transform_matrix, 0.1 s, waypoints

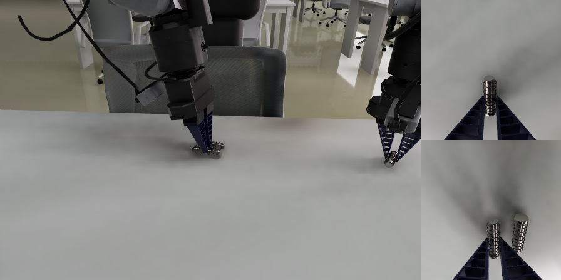R 359 -21 19, 5 16 -99, -94 34 0, 15. L 382 329 18, 0 0 -100, -58 -82 0, 16. Camera 909 -2 327, -88 -1 -47, -2 100 1
right matrix: -0.334 -0.941 0.053 0.359 -0.928 0.339 0.158 -0.021 -0.167 0.004 -0.986 0.019; gripper: 0.015
left matrix: 0.817 -0.576 0.004 0.382 -0.576 -0.817 0.002 0.329 0.002 -0.004 -1.000 0.018; gripper: 0.016

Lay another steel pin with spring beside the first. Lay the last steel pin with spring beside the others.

right matrix: -0.335 -0.941 0.044 0.359 -0.932 0.338 0.132 -0.021 -0.139 0.004 -0.990 0.016; gripper: 0.001
left matrix: 0.818 -0.575 0.004 0.381 -0.575 -0.818 0.002 0.329 0.002 -0.004 -1.000 0.018; gripper: 0.011
